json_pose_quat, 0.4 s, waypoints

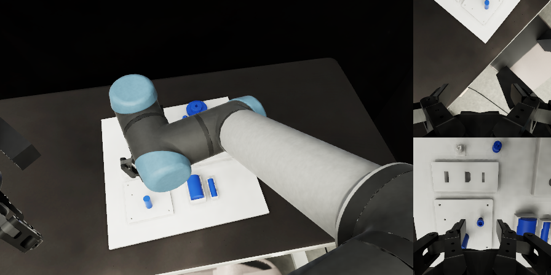R 518 77 74, 1 0 -100, 13 -99 0, 45. L 334 248 309, 3 1 -100, -68 -73 -2, 85. Camera 144 -13 756, 57 -4 -82, -9 -100 -1
{"right": {"position": [0.518, 0.077, 0.074], "rotation": [0.002, 0.998, 0.067, 0.004], "gripper": 0.045}, "left": {"position": [0.334, 0.248, 0.309], "rotation": [0.009, -0.930, 0.368, -0.010], "gripper": 0.085}}

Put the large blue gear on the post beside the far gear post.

{"right": {"position": [0.670, 0.007, 0.090]}}
